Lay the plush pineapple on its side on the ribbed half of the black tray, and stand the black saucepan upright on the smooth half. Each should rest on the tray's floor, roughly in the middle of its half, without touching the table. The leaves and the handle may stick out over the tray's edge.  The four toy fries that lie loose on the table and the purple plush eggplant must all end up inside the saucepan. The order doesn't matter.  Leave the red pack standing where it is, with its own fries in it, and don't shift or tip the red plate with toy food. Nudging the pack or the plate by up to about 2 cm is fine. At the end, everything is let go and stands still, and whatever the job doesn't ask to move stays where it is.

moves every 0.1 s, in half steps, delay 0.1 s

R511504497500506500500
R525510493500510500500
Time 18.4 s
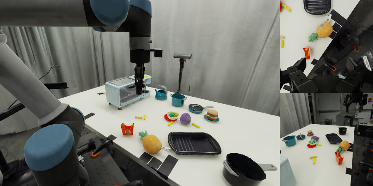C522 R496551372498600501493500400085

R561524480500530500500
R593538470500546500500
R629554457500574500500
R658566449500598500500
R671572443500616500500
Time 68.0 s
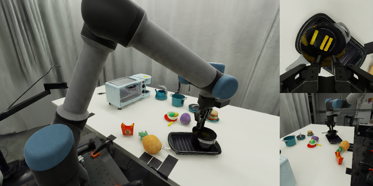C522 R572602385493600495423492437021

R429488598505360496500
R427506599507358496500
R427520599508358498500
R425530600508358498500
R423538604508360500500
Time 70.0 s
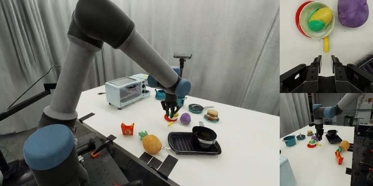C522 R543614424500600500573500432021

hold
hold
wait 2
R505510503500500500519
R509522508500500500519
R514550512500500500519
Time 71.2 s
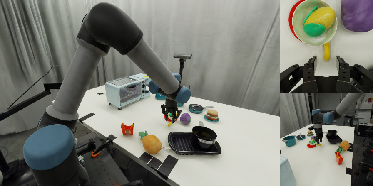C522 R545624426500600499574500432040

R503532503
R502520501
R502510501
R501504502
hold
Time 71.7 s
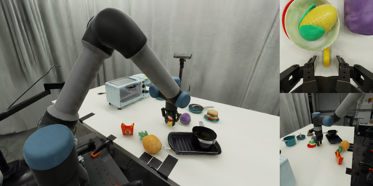C522 R545629426500600499574500432040

hold
hold
hold
R502498499502500499460
R502498499502500499460
R502498499502500499460
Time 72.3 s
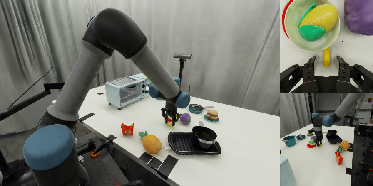C522 R545629427500600500574500432040

hold
R499498498500500500473
R499498498500500500488
R499498498500500500490
R500498500500500500490
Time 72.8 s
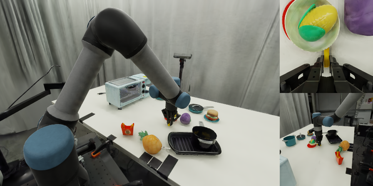C522 R545629427500600500574500432010

R493490498500500500490
R486482496
R495466485500496500490
R505452474498490501490
R533430444498478499490
R556414416498466499490
R579400389497452497490
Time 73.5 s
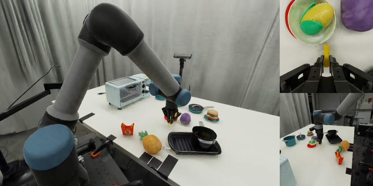C522 R545625424500600500575500434010

R595390371497440497490
R606386358498430494490
R612384352498424494490
R615392347498420494490
R616400344498420492490
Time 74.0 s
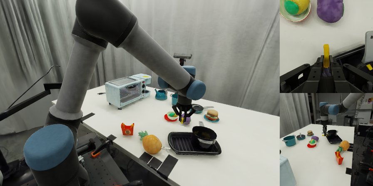C522 R559608404502600499592498462010

R609428355498428494490
R602452365498436494490
R580506397498444494490
R559552424501450496490
R538592453501458496490
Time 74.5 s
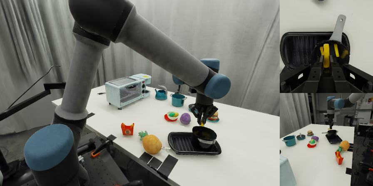C522 R574599385505600500600495495010

R522620475501464498490
R513620488499474498490
R507610494500484500490
R504588499500490500490
R502568499
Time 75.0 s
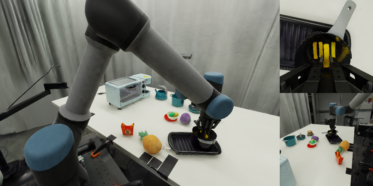C522 R578614379507600501599493514010

R500546500
R500530500
R500520500
R500514500
R500510500
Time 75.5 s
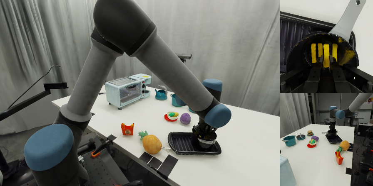C522 R579620379507600501598493516010

R500506500
R500502500
hold
hold
R501496502
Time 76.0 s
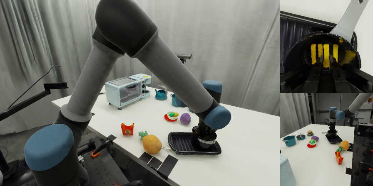C522 R579621379507600501598493516010

R500496500
R500496500
R501496502
R501496502
R501496502
R502496501
R502496501
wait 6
R498500501500500500514
R498500499500500500511
R498500499500500500511
R499500498500500500511
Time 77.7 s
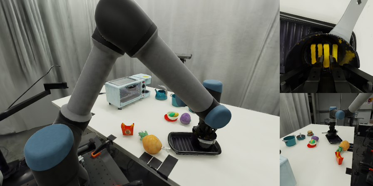C522 R579621379507600501598493516010

R498488499500500500505
R498478499
R496442501500512500500
R495410504499522502500
R494386529499544502500
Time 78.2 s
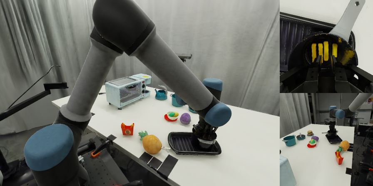C522 R578618379507600501599493515021

R493372552499560504500
R489396597499582504500
R486424636502600506500
R483460666502614506500
R479488688502624506500
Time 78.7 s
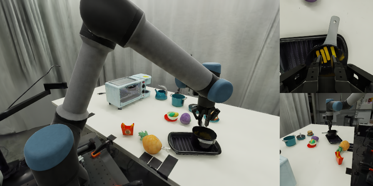C522 R577602389505600499598495481021

R479510694504622507500
R477522695504618507500
R478528680504600505500
R480528663504584505500
R483526632501562504500
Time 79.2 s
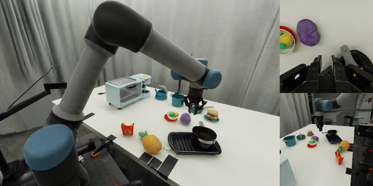C522 R574602417501600500570499429021

R488522606501546502500
R492518578501528502500
R494514556501516502500
R496512537501508502500
R498510521
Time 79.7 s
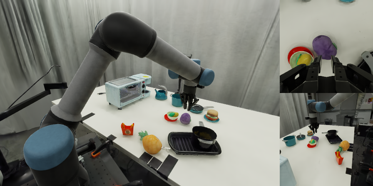C522 R573604432501600500552500415021

R500508513
R500508506
R499508504
R499506502
R500504500
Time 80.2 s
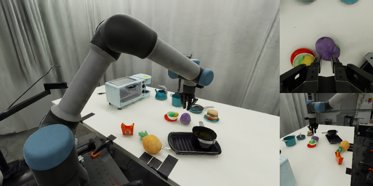C522 R572605434500600500551500414021

R500502500
hold
hold
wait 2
R502510499500500500540
R504520501500500500540
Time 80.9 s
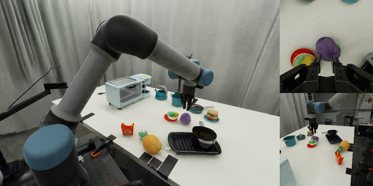C522 R572606434500600500551500414021

R507532504500498500540
R510544505500498500540
R512552505500496500540
R512556505500496500527
R509558503499498498515
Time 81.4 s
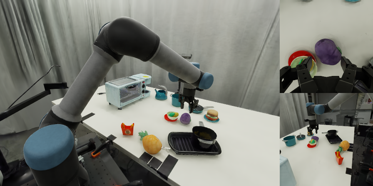C522 R573610435499600500552500414061

R507560502499498498515
R504560501
R500560500
R499552498
R498546499
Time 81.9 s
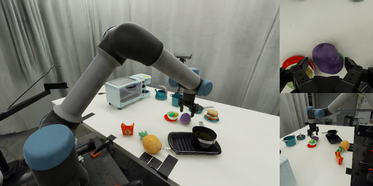C522 R575619435500600500552500415076

R498532499
R498522499
R498514499
R498508499
R498506499
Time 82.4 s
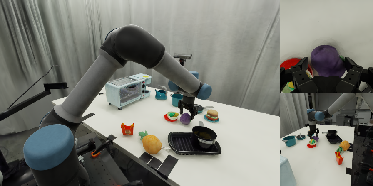C522 R575623435500600500552500415076

R498504499
R498504499
hold
hold
hold
